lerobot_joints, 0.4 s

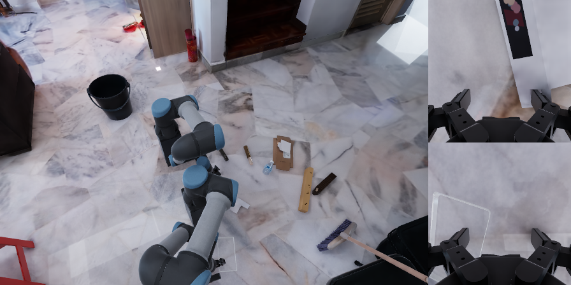R joints -315 -18 141 -204 -78 -38, -49 -556 24, 25 -4 -97, -96 14 -26, 85. L joints -273 -20 138 -203 -77 -18, 177 -51 25, 24 8 -97, -94 -25 -25, 85. Camera -139 -738 1451, 26 54 -80, 90 -44 0
{"right_j1.pos": -315.3, "right_j2.pos": -18.0, "right_j3.pos": 141.3, "right_j4.pos": -204.0, "right_j5.pos": -78.2, "right_j6.pos": -38.3, "right_grip.pos": 100, "left_j1.pos": -272.6, "left_j2.pos": -19.9, "left_j3.pos": 138.1, "left_j4.pos": -203.0, "left_j5.pos": -76.7, "left_j6.pos": -18.4, "left_grip.pos": 100}

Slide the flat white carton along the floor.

{"right_j1.pos": -315.3, "right_j2.pos": -18.0, "right_j3.pos": 141.3, "right_j4.pos": -204.0, "right_j5.pos": -78.2, "right_j6.pos": -38.3, "right_grip.pos": 100, "left_j1.pos": -268.2, "left_j2.pos": -19.8, "left_j3.pos": 135.6, "left_j4.pos": -205.8, "left_j5.pos": -76.0, "left_j6.pos": -11.9, "left_grip.pos": 100}
